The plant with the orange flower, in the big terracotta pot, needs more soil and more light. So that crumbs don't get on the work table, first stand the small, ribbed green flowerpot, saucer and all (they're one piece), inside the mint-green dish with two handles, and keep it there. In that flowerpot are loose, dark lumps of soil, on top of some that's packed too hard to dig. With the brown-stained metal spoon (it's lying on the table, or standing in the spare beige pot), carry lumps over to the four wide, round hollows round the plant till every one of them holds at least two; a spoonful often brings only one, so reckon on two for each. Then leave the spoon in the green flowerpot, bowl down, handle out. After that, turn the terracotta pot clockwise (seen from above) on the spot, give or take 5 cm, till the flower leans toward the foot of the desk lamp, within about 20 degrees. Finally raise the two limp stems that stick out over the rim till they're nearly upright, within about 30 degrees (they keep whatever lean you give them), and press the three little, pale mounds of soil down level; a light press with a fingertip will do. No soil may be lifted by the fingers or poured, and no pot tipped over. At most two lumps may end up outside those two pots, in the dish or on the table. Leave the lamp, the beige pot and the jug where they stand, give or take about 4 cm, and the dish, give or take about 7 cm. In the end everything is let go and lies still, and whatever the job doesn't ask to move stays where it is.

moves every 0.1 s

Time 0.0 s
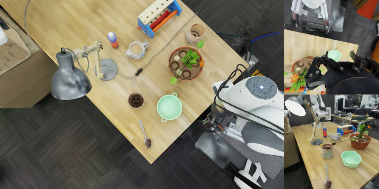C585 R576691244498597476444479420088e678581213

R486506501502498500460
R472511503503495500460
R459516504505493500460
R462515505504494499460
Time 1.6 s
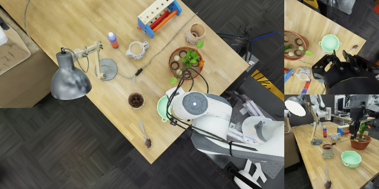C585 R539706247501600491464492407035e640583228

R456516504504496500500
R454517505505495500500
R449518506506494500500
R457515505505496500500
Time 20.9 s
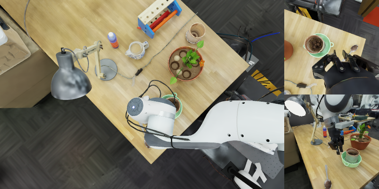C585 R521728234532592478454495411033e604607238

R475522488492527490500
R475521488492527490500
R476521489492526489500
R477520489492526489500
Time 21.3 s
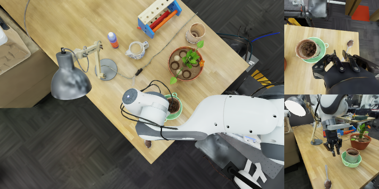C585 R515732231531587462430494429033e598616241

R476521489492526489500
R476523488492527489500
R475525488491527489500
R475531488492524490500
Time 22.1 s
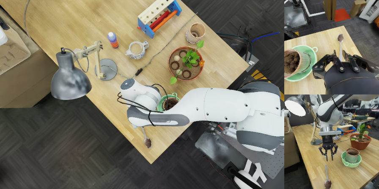C585 R504743227523578442408498460033e592631246

R487522491498505497500
R488521490498503497500
R489520490498503497500
R490520490498503497500
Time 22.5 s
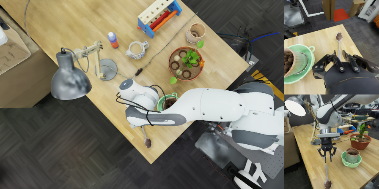C585 R502746226523578442408498461033e590635246

R491520491498503497500
R492520491498503497500
R493520492498502497500
R494517492499502497500
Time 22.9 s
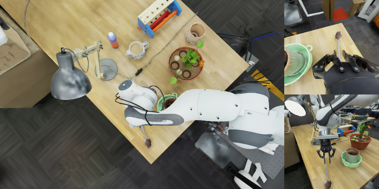C585 R500749226523578441408498462033e589638246

R496515492499502497500
R497512493499502497500
R498511494499502497500
R498510494499502497500
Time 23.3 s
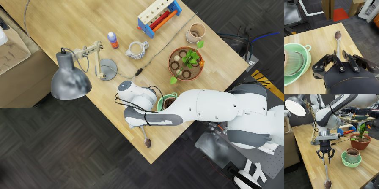C585 R500749225523578441408498462033e588640246

R499511494499502496500
R499510495499502497500
R499508496
R498504498
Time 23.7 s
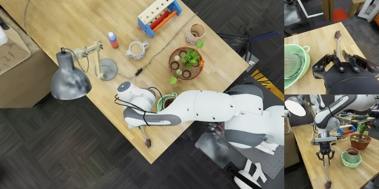C585 R500752224524577440407500463033e588643245

hold
R499497500
R500497500
R501498500
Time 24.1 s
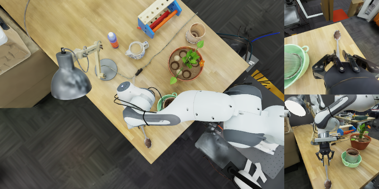C585 R499752224524577440407500463033e587644245

R502499500
R502499500
R502499500
R502499500
R502499500
R502499500
R501508501
R500514501
R499520501
R498523502
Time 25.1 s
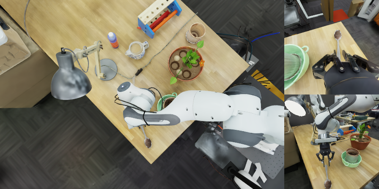C585 R500754223524576440407501464033e587645245

R496523503
R493521504500501502500
R491518504
R490517505
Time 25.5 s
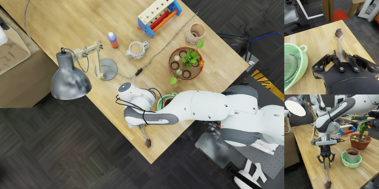C585 R501758223525575439407502464033e587648246

R490516505501501503500
R490512504501500503500
R491509504501500503500
R492508503501500503500
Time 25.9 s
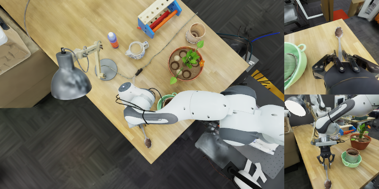C585 R500760224525575439407502464033e586650246

R492508503501500503500
R493508503
R493508503
R493508503
R493508503
R495506502
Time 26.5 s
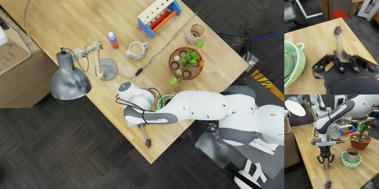C585 R499761224524576439406501465033e586650246

R496504501
R498502500
hold
hold
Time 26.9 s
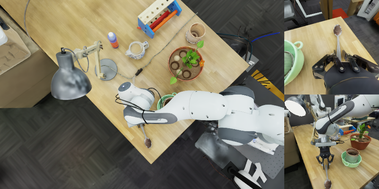C585 R498761224523576439407499464033e586652246

hold
hold
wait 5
R501501501501500499468
R501501501501500499468
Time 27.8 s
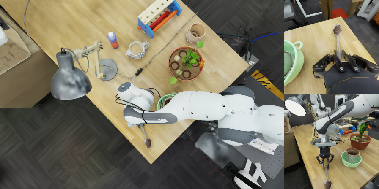C585 R498761224523576439407499464025e586652246

R501501500501500500471
R501502500500500500481
R501502500500500500484
R501502500500500500484
R501502500500500500484
R501502500
R501502500
R501502500
R501502500
R500488500501499500490
R499474501502497501490
R494458502506491503490
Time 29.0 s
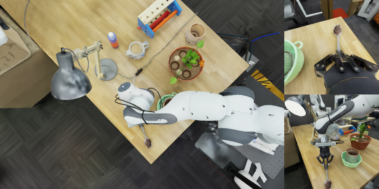C585 R498761224523577440407499463017e586651245

R489442504509485506490
R486430504512481508490
R487424503513478508490
R491425502513477507490
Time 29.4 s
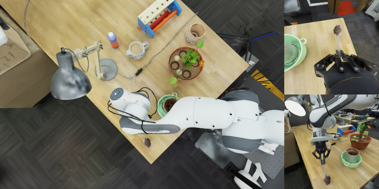C585 R493750225524584452413496450017e586645241

R494429502513477507490
R498435503512477508490
R501439504512477508490
R506442505511478509490
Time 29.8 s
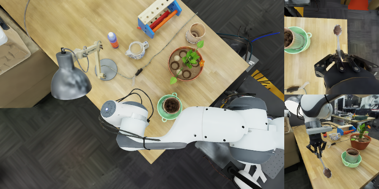C585 R488735224523592469428495431017e587637234

R509445505511478509490
R513449506510478511490
R516452506509478512490
R521455507508478512490
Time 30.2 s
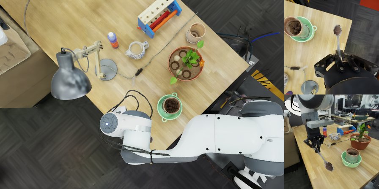C585 R487723224516597484448494415017e592624230

R526457507508478512490
R530460508507478513490
R533461507507477513490
R537463506506477514490
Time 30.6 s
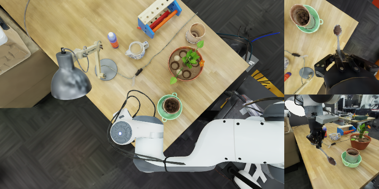C585 R489715226504600493469494405017e600610229

R539464505506477514490
R542465505504477514490
R543465505503477514490
R544466505502476514490
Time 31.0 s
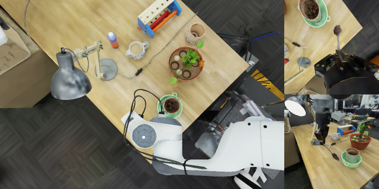C585 R495709228490599496492495400017e612598228

R545467505501476514490
R545468504500476514490
R545469504499477514490
R545470504498477514490
